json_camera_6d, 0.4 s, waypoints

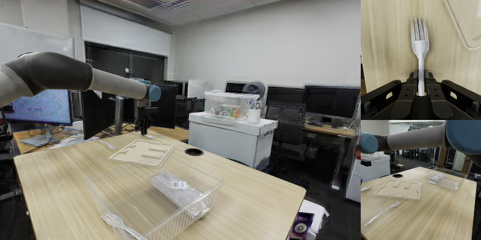R -219 72 1064, -5 97 22, -68 12 -72, 9. Camera 340, 5 -97 -22
{"arm": {"position": [-0.219, 0.072, 1.064], "rotation": [0.730, 0.186, -0.658, -0.681, 0.122, -0.722], "gripper": 0.009}}

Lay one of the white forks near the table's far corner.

{"arm": {"position": [-0.219, 0.073, 1.064], "rotation": [0.730, 0.186, -0.657, -0.681, 0.121, -0.722], "gripper": 0.042}}
